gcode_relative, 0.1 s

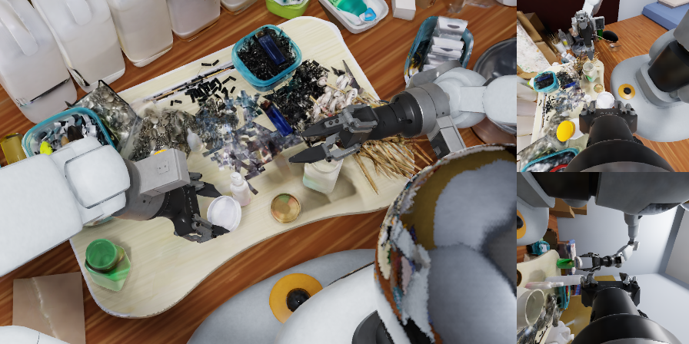R 344 -67 255, 3 98 21, -1 -21 98, 75. L 331 69 161, -8 -52 -85, -97 23 -5, 56. Camera -34 177 1230, 35 -16 -92, -43 -90 0

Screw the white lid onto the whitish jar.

T1 G91 G1 X0.2 Y0.1 Z0.3 A0.0 B0.0 C0.0 S75.7
T2 G91 G1 X0.8 Y-6.3 Z8.7 A-3.9 B0.8 C0.8 S14.4
